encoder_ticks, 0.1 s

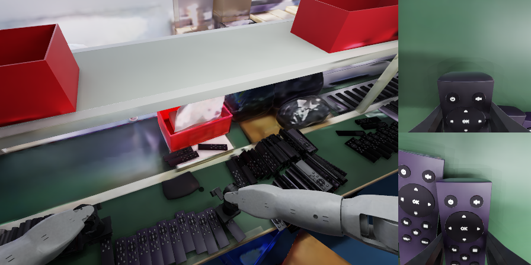R joints -51 -30 98 78 -100 -49 -32, 476 -58 29, -2 6 -100, 56 -83 -6, 42. L joints 11 62 -51 -86 119 35 -46, 397 439 34, 0 0 -100, 40 -91 0, 42. Torso joints -68. Base. Camera 159 62 906, 69 0 -73, 0 -100 0
1467,1707,3162,2940,906,1487,1683,42,2176,2750,1473,1066,3407,2446,1527,42,-68,0,0,2048

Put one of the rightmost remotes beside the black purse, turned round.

1456,1688,3147,2979,878,1475,1651,0,2175,2780,1487,1024,3436,2446,1507,0,-68,0,0,2048
